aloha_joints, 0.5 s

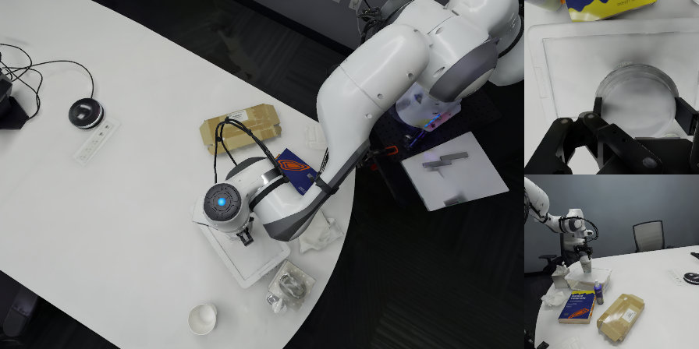R joints 8 48 4 -78 -5 126 2, 723 142 252, -1 0 -100, -19 98 0, 77. Camera 698 256 1096, -11 -26 -96, -92 39 0
[0.133, 0.830, 0.078, -1.363, -0.094, 2.192, 0.034, 0.88]

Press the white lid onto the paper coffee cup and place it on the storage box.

[0.143, 0.848, 0.064, -1.334, -0.088, 2.189, 0.022, 0.76]
